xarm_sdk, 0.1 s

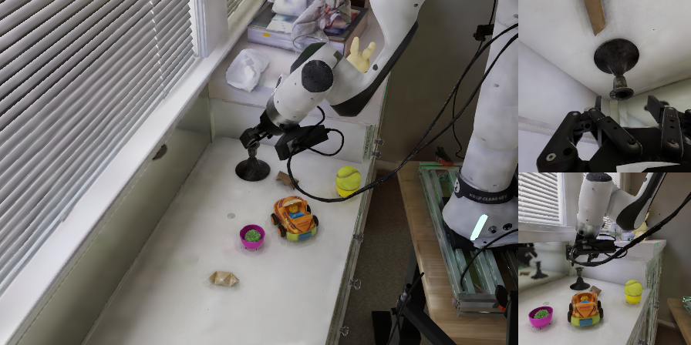R 538 -126 117, 38 -45 -81, 76 65 0, 69. Camera 477 1007 959, 4 -77 -64, -100 -5 0
arm.set_servo_cartesian([538.2, -125.8, 117.0, 179.8, 36.0, 130.1])
arm.set_gripper_position(667)

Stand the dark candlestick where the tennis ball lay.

arm.set_servo_cartesian([542.0, -131.0, 107.7, 180.0, 36.1, 130.2])
arm.set_gripper_position(673)
